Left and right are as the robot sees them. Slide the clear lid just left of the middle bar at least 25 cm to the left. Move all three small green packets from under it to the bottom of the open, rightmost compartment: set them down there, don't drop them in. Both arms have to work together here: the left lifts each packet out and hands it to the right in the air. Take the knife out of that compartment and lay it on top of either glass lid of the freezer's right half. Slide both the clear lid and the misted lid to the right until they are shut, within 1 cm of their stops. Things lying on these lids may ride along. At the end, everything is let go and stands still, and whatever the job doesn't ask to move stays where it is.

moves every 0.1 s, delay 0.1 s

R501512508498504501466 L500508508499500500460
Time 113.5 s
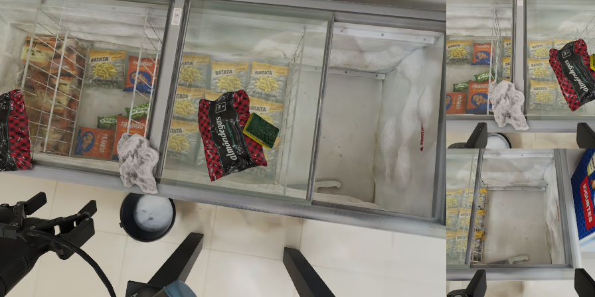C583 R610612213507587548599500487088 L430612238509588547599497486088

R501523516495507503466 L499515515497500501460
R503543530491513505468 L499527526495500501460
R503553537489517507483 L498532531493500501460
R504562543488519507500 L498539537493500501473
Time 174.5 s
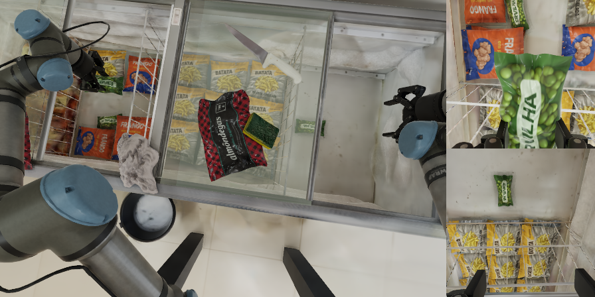C583 R605691287466594503487498401088 L382717329507599489512510599047

R458441492 L501425499
R444454496 L505425498501501501490
R429473501 L521431492501501500490
R426482503 L535437488501501498490
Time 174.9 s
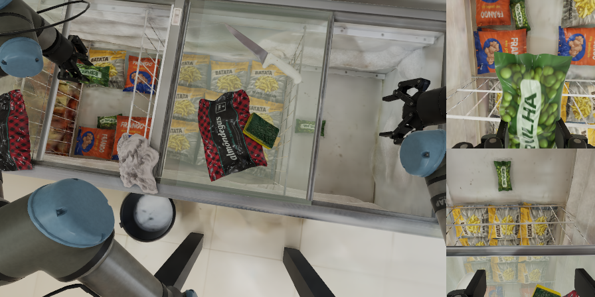C583 R590674285467594504486499401088 L383695328506599489513510599047

R423489504 L554455481502501495490
R423489504 L564469478502500494490
R422489504 L571483474502500493490
R422489506 L571488475502499494490
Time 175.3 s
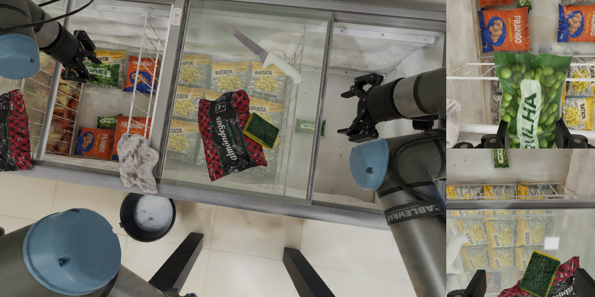C583 R558669287467594504486499401088 L405680320513599491514507599047

R422490506 L572492474502500494490
R423491506 L572493474502500494490
R423490505 L572492474501500494490
R422490506 L572492474501499494490
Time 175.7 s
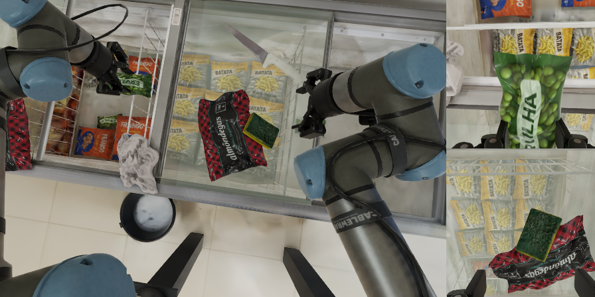C583 R530666289467594504486499401088 L431678310521597492514505599047

R423490506 L573493475501499494490
R422491506 L573493474502500493490
R423490505 L572493474502500494490
R422491505 L572492473502500494490
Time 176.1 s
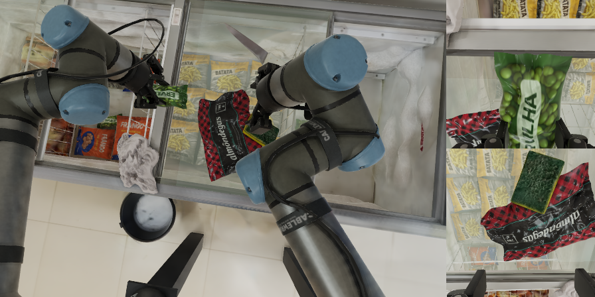C583 R501662291467594504486499401088 L457676301529595494514502599047

R443505504 L557494479501499495490
R463519504 L542495485501500496490
R480530503 L520497493
R481531502 L509497497
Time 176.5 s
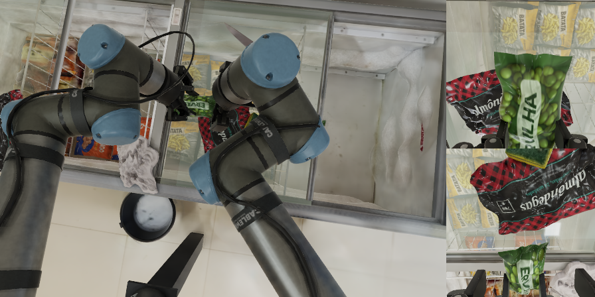C583 R484666293467594504486500401088 L474675294534594494514501599047

R487528501 L501497500
R492525501 L501497500
R497523501 L501497500
R498523500 L501497500
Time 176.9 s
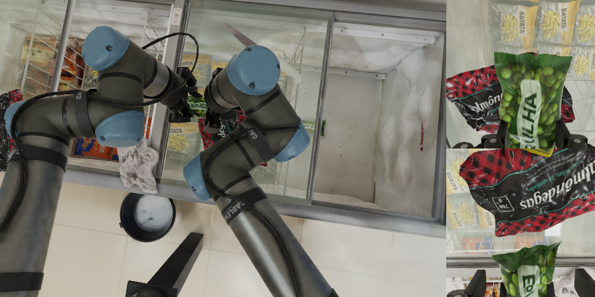C583 R481675293467594504486500401088 L474675294534594494514501599047

R499515500 L501498500
R499507499
hold
hold
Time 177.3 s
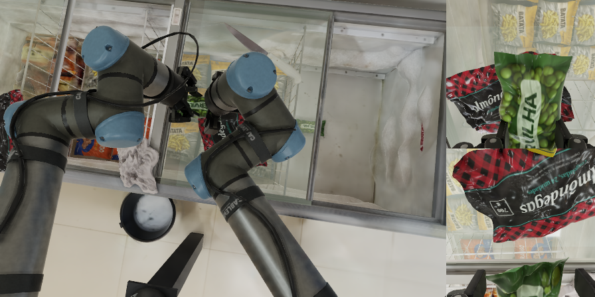C583 R480679293467594504486499401088 L474675294534594495514500599047

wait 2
R501500500500500500460
R500500500500500500460
R500500500500500500460
R500500500500500500460
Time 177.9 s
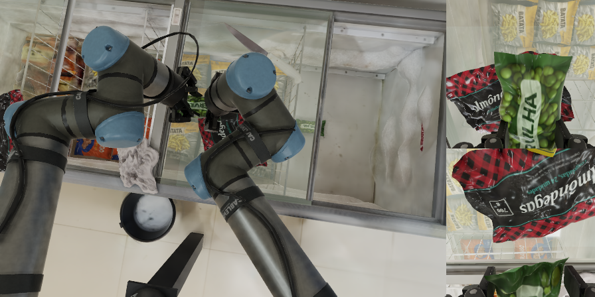C583 R480679293467594504486500401056 L474675294534594495514501599047

R500500500500500501460
R500500499500500501460
R499500499500500501460
R500500499500500500460
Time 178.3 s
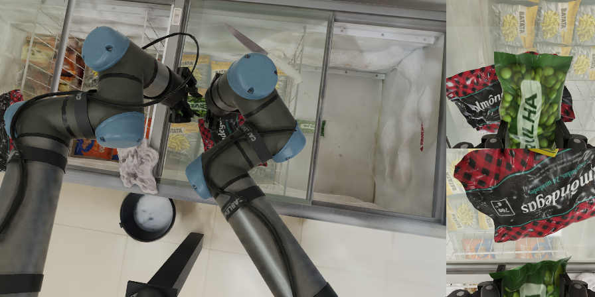C583 R481679294466594505486500401051 L474675294534594495514501599047

hold
hold
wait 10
L500499501500500500530
L500499501500500500530
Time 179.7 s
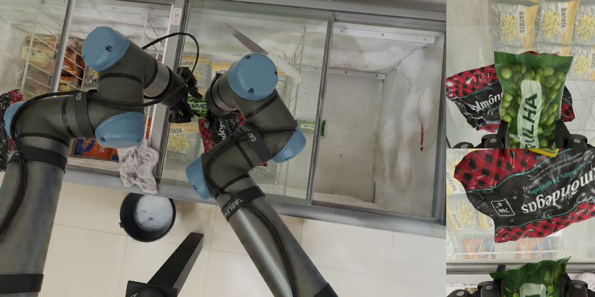C583 R481679294466594505486500401051 L474675294534594495514501599047

L500499501500500500530
L499500500500500500522
L499500500500500500511
hold
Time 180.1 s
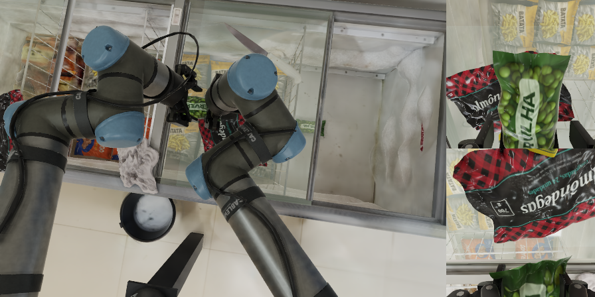C583 R481680293466594505486500401051 L474675294534594495514500599077

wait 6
R514502498 L497494501
R529505496 L493488501
R543506495 L491483502
R546506496 L490483501
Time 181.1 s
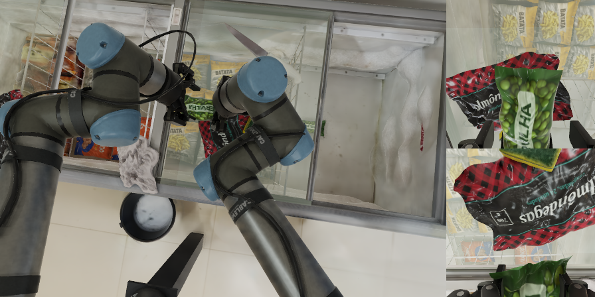C583 R489681292466594505486500401051 L472672295534594495514501599077

R558505496500498499490 L494484505501500502500
R568504497500497499490 L498486507501501504500
R577502497500496498490 L502487510502502505500
R578501497500496499490 L502489509501503505500
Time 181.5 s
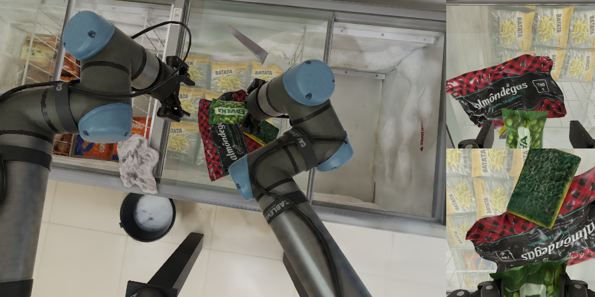C583 R512682290467594504489500401051 L471666297530595496515500599077

R580500497500495498490 L510496514502504509500
R580500497500495498490 L519503518502505513500
R580500497500495498490 L527508522503505515500
R580501498500496499490 L526508522503505514500
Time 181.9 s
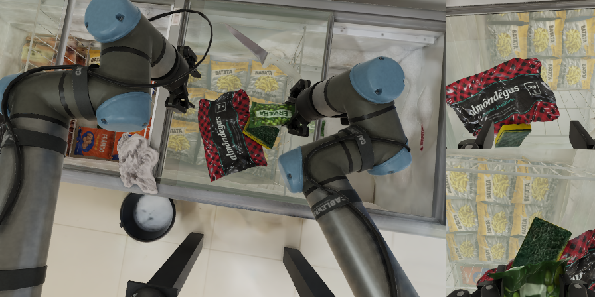C583 R540682289470595501496500400051 L476665303517599497521499598077

R580501498500496499490 L527509521504506514500
R579501497500496498490 L527509520504506515500
R580500497500495498490 L528510520504506515500
R580500497500495498490 L527510520503506515500
